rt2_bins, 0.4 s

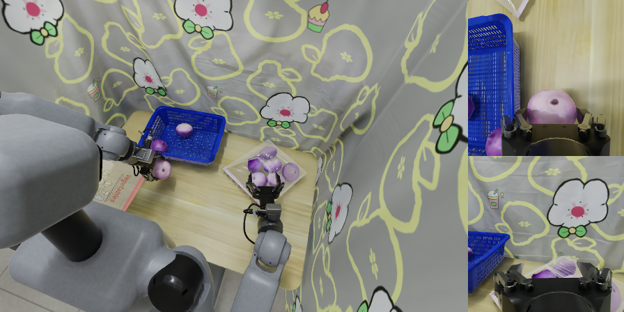R 419 -309 176, 92 29 -26, 31 -95 0, 88. L 337 84 113, 28 -14 -95, -96 -7 -27, 75. Camera -10 -332 942, 51 16 -85, 31 -95 0

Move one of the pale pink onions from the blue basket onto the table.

0 128 128 128 128 128 128 0 128 128 95 129 128 124 128
